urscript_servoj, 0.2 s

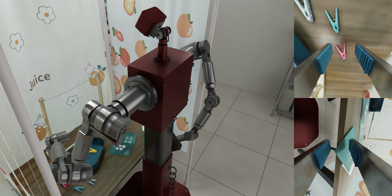R joints 62 -112 74 40 12 39 54, 105 -151 8, 78 19 -59, 57 14 81, 37. L joints -99 -68 124 -86 -26 85 146, 343 405 70, -6 -1 -100, -8 100 -1, 46. Camera -437 756 1142, 46 -68 -58, -83 -56 0
servoj([1.0740, -1.9499, 1.3000, 0.6974, 0.2180, 0.6749, 0.9357]) # right
rq_move(128) # right
servoj([-1.7321, -1.1833, 2.1647, -1.4971, -0.4613, 1.4778, 2.5459]) # left
rq_move(97) # left

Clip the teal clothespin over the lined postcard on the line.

servoj([1.0945, -1.9249, 1.2349, 0.6757, 0.3026, 0.6938, 0.9103]) # right
rq_move(215) # right
rq_move(98) # left
